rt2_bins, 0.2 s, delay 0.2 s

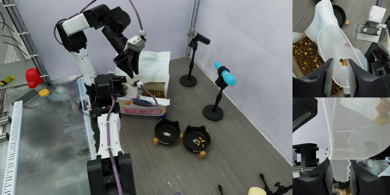R 86 113 312, 47 86 -19, 4 -23 -97, 26. L 171 55 360, 39 -62 -68, -85 -53 0, 22. Camera 8 -529 843, 24 65 -72, 94 -34 0

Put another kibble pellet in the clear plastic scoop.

0 128 128 128 128 128 128 255 128 128 128 128 128 128 189
